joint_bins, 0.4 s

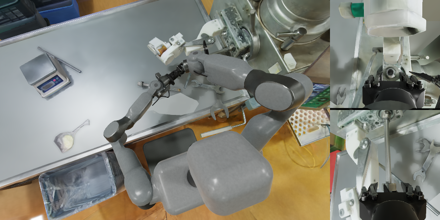R joints 91 76 -135 104 -108 38 25, 568 -268 308, 48 -31 -82, -86 0 -50, 66. L joints 1 -75 49 -71 -147 15 7, 593 -257 262, 37 -93 1, 0 1 100, 46. Camera 115 85 1212, 24 -8 -97, -33 -94 0

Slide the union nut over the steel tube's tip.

128 128 128 128 128 128 128 188 129 124 126 130 130 127 126 0
